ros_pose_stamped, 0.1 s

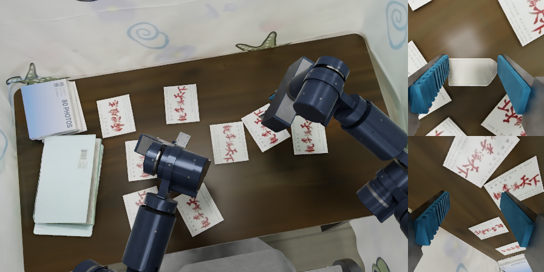R 474 -203 130, 18 22 -96, -79 61 -1, 49. L 407 25 75, 26 -19 -95, -56 -83 1, 44. Camera 82 31 1211, 31 -6 -95, -18 -98 0
right_pose: {position: {x: 0.4736, y: -0.2027, z: 0.1297}, orientation: {x: -0.439, y: 0.887, z: 0.060, w: 0.130}}
right_gripper: {position: 0.0491}
left_pose: {position: {x: 0.4072, y: 0.0246, z: 0.0755}, orientation: {x: 0.944, y: -0.286, z: 0.155, w: 0.051}}
left_gripper: {position: 0.0441}

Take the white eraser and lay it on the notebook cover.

right_pose: {position: {x: 0.4732, y: -0.1987, z: 0.1289}, orientation: {x: -0.441, y: 0.886, z: 0.061, w: 0.129}}
right_gripper: {position: 0.0474}
left_pose: {position: {x: 0.4067, y: 0.0757, z: 0.0858}, orientation: {x: 0.964, y: -0.213, z: 0.150, w: 0.051}}
left_gripper: {position: 0.0404}
